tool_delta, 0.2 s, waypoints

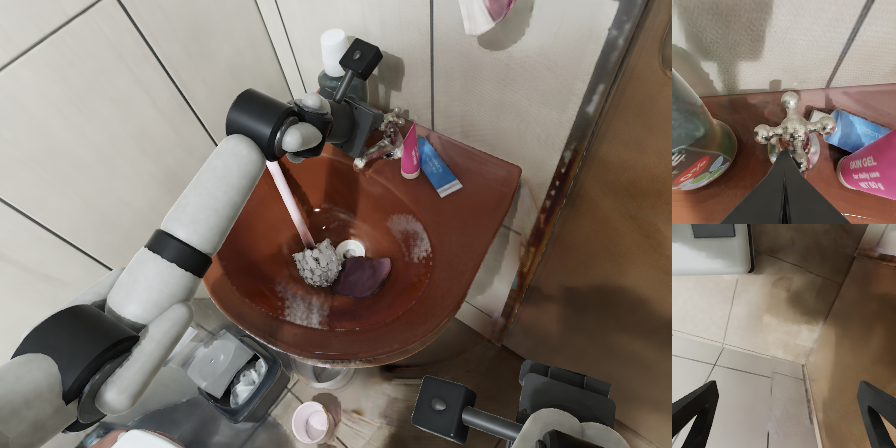R 95 477 22, 3 100 2, 38 -3 92, 89. L -37 485 477, 51 69 52, 71 0 -70, 0. Camera 559, -17 83 52, 98 20 0

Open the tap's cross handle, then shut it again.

L500509502503501496500
